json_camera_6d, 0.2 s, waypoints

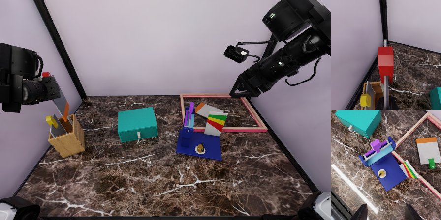R 213 -57 418, -36 38 85, 73 -45 52, 45. L -398 -70 484, -35 -17 92, 92 -25 30, 5. Camera 581, -1 -76 -65
{"right": {"position": [0.213, -0.057, 0.418], "rotation": [-0.581, -0.806, 0.114, 0.728, -0.452, 0.515], "gripper": 0.045}, "left": {"position": [-0.398, -0.070, 0.484], "rotation": [-0.177, -0.954, -0.240, 0.921, -0.247, 0.302], "gripper": 0.005}}

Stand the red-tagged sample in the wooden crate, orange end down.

{"right": {"position": [0.213, -0.057, 0.418], "rotation": [-0.580, -0.807, 0.113, 0.728, -0.452, 0.515], "gripper": 0.045}, "left": {"position": [-0.414, -0.050, 0.488], "rotation": [-0.217, -0.951, -0.218, 0.905, -0.280, 0.320], "gripper": 0.000}}
